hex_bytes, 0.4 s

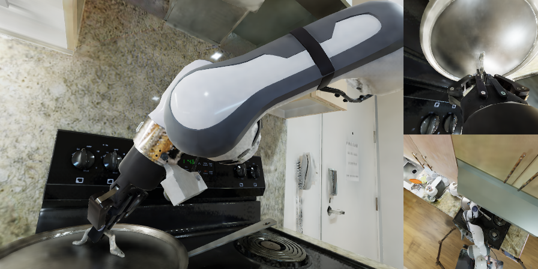R -168 134 363, -50 86 13, -26 -1 -97, 11. Camera 293, -1 -15 99, 100 -9 0

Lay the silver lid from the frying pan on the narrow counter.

7B47164E47FE8077FEFFF
